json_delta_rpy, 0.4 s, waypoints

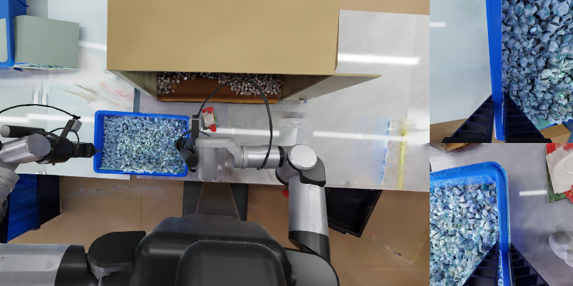R 275 125 72, 18 35 -92, -2 -93 -36, 15. L 224 483 92, 0 -21 -98, -1 -98 21, 15. Camera 303 7 936, -3 0 -100, 6 -100 0

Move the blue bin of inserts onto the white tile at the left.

{"right": {"position": {"x": -3.0, "y": 2.5, "z": -7.7}, "rotation": {"roll": 0.4, "pitch": 0.4, "yaw": 0.5}, "grip": 0.00}, "left": {"position": {"x": -2.2, "y": 4.6, "z": -5.9}, "rotation": {"roll": 0.6, "pitch": 0.2, "yaw": 0.1}, "grip": 0.00}}
